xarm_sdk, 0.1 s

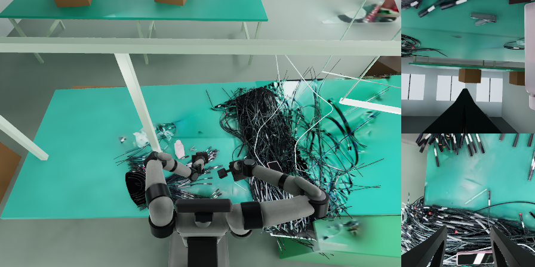R 267 -198 280, -1 0 -100, 97 25 0, 46. L 489 -2 152, 84 6 -53, -8 100 -1, 0. Camera -189 27 1374, 56 -3 -83, -2 -100 2
right.set_servo_cartesian([267.0, -197.7, 280.4, -179.8, -0.3, 104.4])
right.set_gripper_position(433)
left.set_servo_cartesian([489.3, -1.8, 152.0, -178.5, 57.7, -174.1])
left.set_gripper_position(0)

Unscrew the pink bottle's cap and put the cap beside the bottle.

right.set_servo_cartesian([267.0, -198.0, 280.2, -179.8, -0.3, 104.4])
right.set_gripper_position(453)
left.set_servo_cartesian([485.7, 5.7, 148.8, -178.7, 57.3, -172.1])
left.set_gripper_position(378)
